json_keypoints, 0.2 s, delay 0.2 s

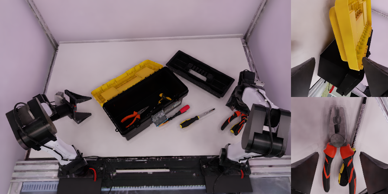R 239 -422 44, 21 -41 -89, -63 -75 20, 81. L 277 297 74, 60 -67 -43, 44 -17 88, 88. Camera -199 -9 956, 51 3 -86, -1 -100 -4
{"right": {"points": [213.9, -372.7, 150.7, 271.3, -384.6, 34.4, 207.1, -460.2, 54.5]}, "left": {"points": [205.1, 377.7, 125.6, 301.1, 287.9, 121.2, 253.6, 306.5, 26.2]}}

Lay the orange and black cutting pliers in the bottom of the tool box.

{"right": {"points": [214.8, -374.0, 135.4, 272.0, -389.1, 19.1, 207.9, -465.4, 42.5]}, "left": {"points": [205.3, 377.8, 125.6, 301.3, 287.8, 121.3, 253.5, 306.6, 25.9]}}
